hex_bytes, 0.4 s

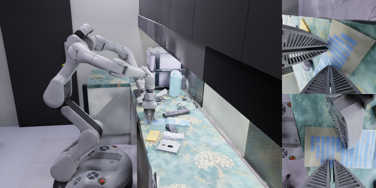R 64 836 1688, 1 100 0, 100 -1 -6, 8. L 110 837 1735, 32 62 -72, -25 79 57, 0. Camera 854, 0 34 94, 100 0 0

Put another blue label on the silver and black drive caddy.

8637E67FC800800800FB77F88087FD7F77FD7FEFFF
